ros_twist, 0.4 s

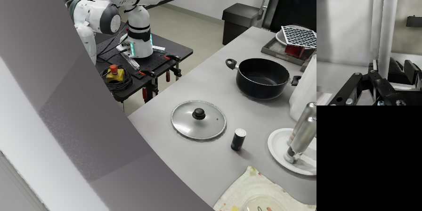R 130 -432 -238, -3 -13 -99, -3 99 -13, 45. Camera 891 -884 783, -49 57 -67, 76 65 0

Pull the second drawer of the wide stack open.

twist: {linear: {x: 0.003, y: 0.027, z: 0.003}, angular: {x: 0.11, y: -0.10, z: 0.00}}
gripper: {position: 0.044}
